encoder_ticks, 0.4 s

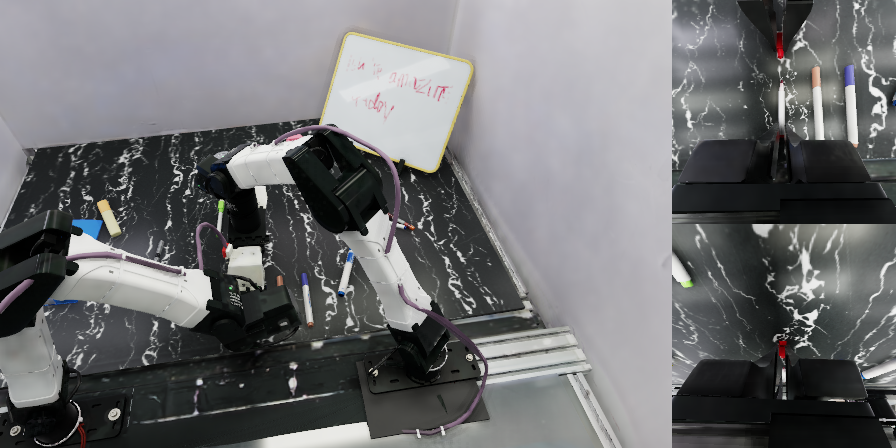R joints 44 124 94 -56 3 47, 283 -15 14, 8 -1 -100, -5 -100 0, 10. L joints -82 106 58 -32 -49 -72, 147 -10 20, 76 -2 -65, -5 -100 -2, 8. Camera -304 -102 765, 66 -10 -75, -15 -99 0
2545,3460,3113,1407,2082,2586,10,1118,3255,2713,1684,1494,1226,8

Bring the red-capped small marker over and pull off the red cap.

2546,3460,3115,1396,2086,2586,0,1118,3253,2718,1681,1495,1226,0
